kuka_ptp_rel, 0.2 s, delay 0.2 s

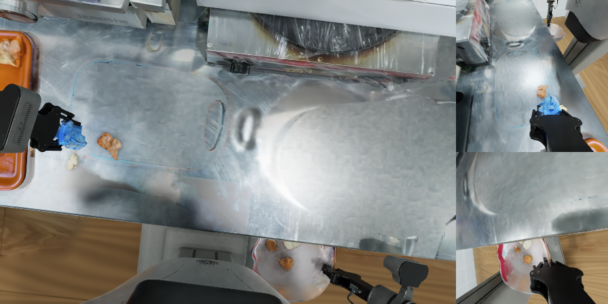R joints -44 99 -76 -100 -107 -91 150, 10 -295 -61, 9 49 -87, -15 -86 -49, 4. L joints -30 -48 129 79 61 75 -80, 263 305 73, -9 -39 -92, -97 23 0, 37. Camera 278 15 808, -2 -4 -100, 12 -99 4

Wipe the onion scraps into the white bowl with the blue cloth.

R: GRIP(0.0)
L: PTP_REL {A1 -0.05, A2 -0.07, A3 -0.08, A4 -1.09, A5 -0.17, A6 0.63, A7 0.85}
L: GRIP(0.0)
